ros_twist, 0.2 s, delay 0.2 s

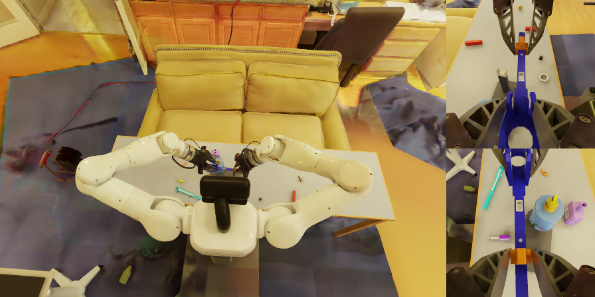R 318 -50 421, 2 51 -86, 100 -3 1, 21. L 320 63 437, -2 -71 -71, -100 2 0, 26. Camera -164 -8 1500, 49 3 -87, 6 -100 0

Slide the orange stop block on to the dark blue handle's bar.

right_twist: {linear: {x: -0.001, y: 0.024, z: -0.004}, angular: {x: 0.00, y: 0.00, z: 0.00}}
right_gripper: {position: 0.000}
left_twist: {linear: {x: 0.000, y: 0.000, z: 0.000}, angular: {x: 0.00, y: 0.00, z: 0.00}}
left_gripper: {position: 0.000}
